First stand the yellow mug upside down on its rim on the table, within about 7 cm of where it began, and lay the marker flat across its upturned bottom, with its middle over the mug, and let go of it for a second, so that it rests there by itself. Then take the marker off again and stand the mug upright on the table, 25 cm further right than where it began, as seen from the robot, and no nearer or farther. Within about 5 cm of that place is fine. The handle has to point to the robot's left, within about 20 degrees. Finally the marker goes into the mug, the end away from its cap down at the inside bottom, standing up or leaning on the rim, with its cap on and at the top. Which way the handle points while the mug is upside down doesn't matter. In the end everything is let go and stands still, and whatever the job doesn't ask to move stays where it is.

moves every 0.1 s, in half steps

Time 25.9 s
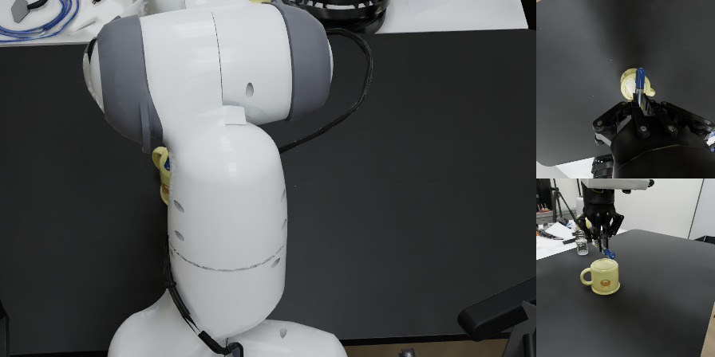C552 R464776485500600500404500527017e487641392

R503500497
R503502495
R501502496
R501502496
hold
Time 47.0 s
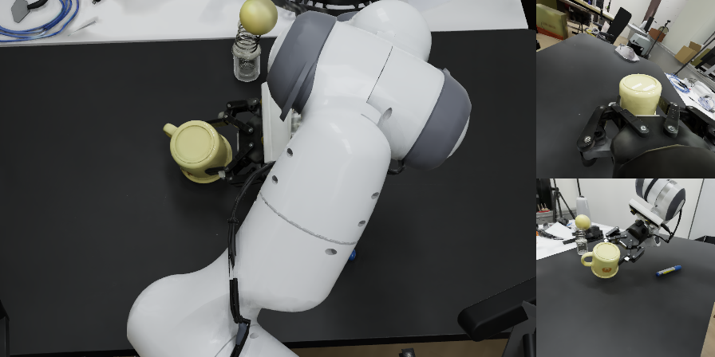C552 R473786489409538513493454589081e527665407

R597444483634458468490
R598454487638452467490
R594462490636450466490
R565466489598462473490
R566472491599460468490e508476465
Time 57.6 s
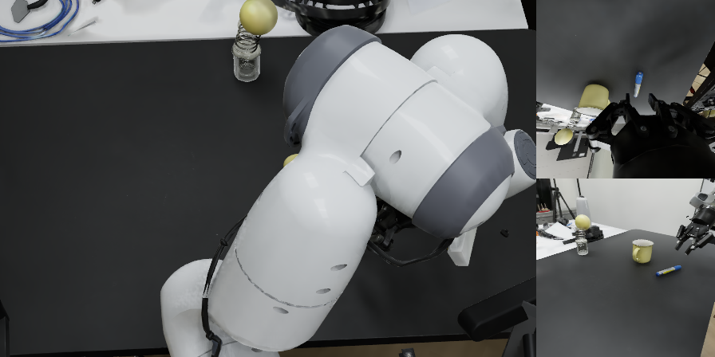C552 R535790451445581521465501406047e528645377

R498508490497498495500
R498508492
R496504493
R497502497
hold
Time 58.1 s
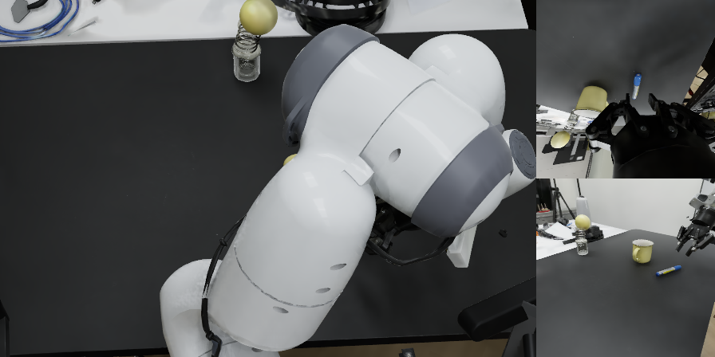C552 R535791450446582520466500406047e528645377

hold
hold
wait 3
R498508500
R496516501
R492536500
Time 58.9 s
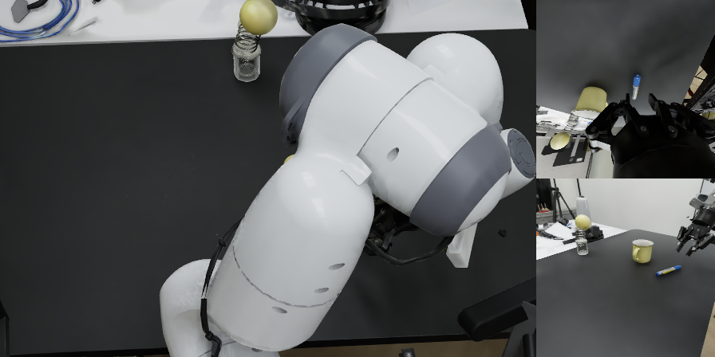C552 R535791449447582519466500406047e527644377

R486554501
R481570505
R479580507
R481574509503498505500
R484566510503496505500
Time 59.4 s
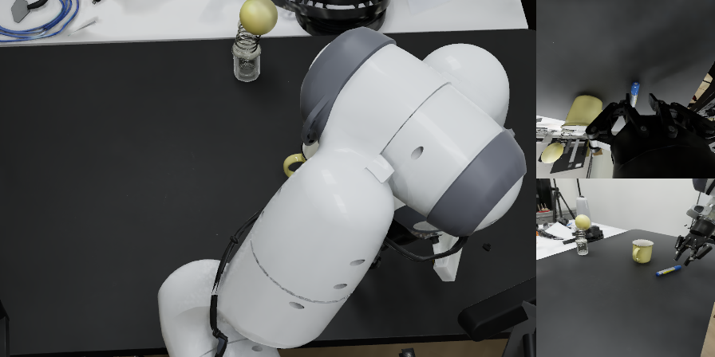C552 R531801448448583518465499406047e533649380

R493550512505496505500
R497536515505498503500
R504524516505498503500
R504518516505498503500
R505514513505498503500
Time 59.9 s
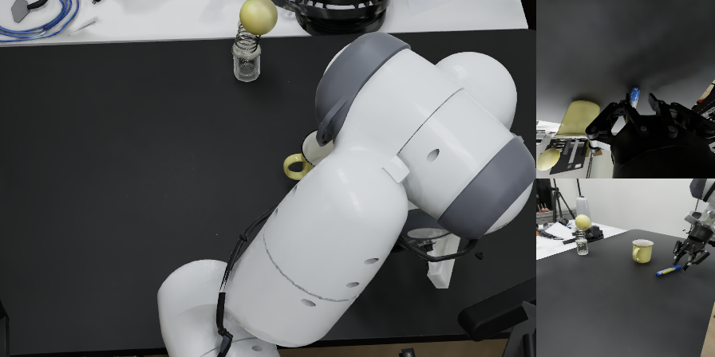C552 R530805448447583518466498406047e536652382

R505512513505498503500
R505514511505498503460
R503514512505498503460
R502512510505498503460
R500510508503498503466
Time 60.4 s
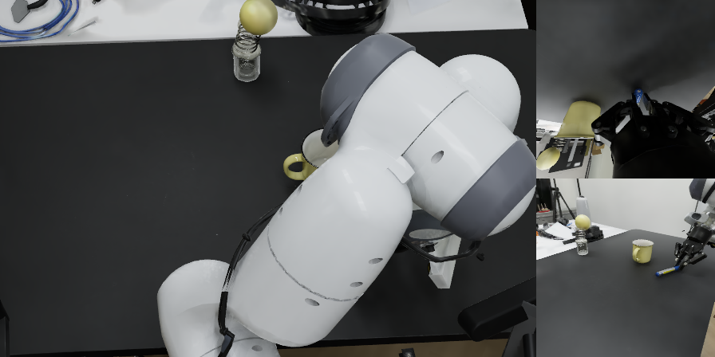C552 R531807449447582519467500406020e537653382

R499504506502500501477
R499502504500500502483
R499502502500500502483
R499502502500500502483
hold
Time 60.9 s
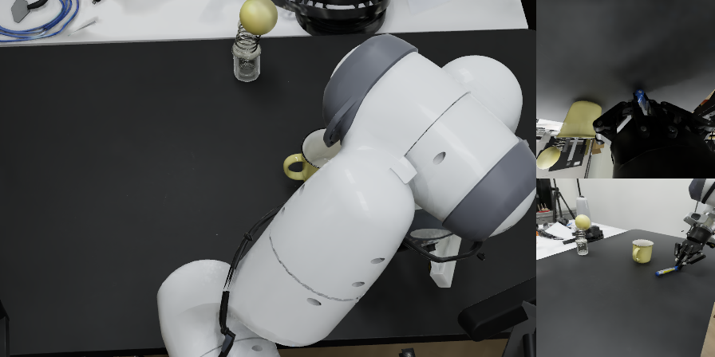C552 R531807450446582519467500406017e538654382

hold
R498502499
R496502499
R496492499
R496484499
R497456503497500497490
R497430507496500491490
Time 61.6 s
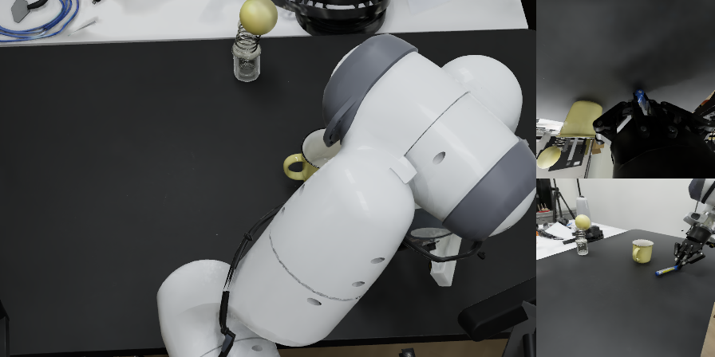C552 R532806451447583519467501406017e536653382

R498392517491500480490
R497360521487502470490
R492338527480502458490
R491330523475502448490
R491340531474502444490
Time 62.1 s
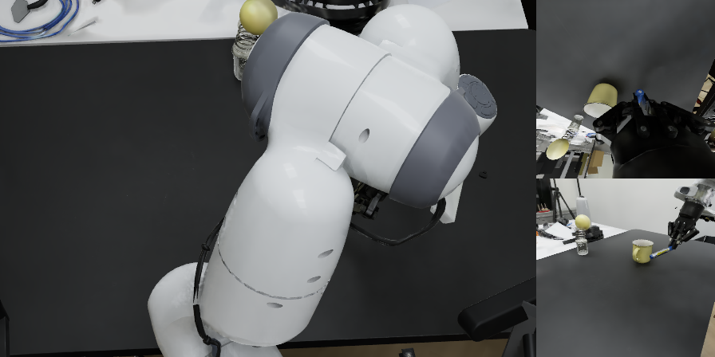C552 R534785462466593514468502405017e518642380

R493356539474504444490
R501382557477506446490
R509406580478506452490
R514430593482508459490
R517448597484508467490
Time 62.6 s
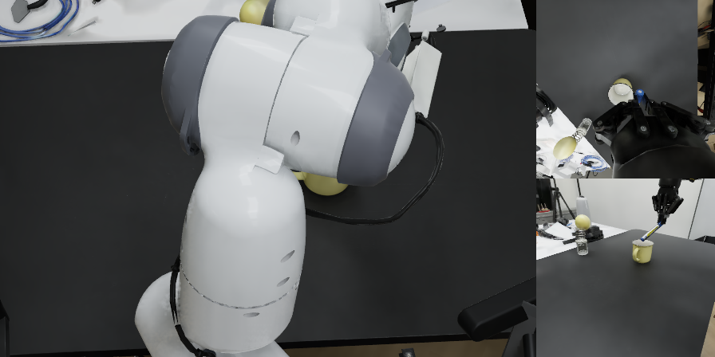C552 R533765477499600503470503405017e504637379

R518468578486510477490
R518484559488510482490
R518496533491508490490
R515498513492508494490
R512498499493506497490
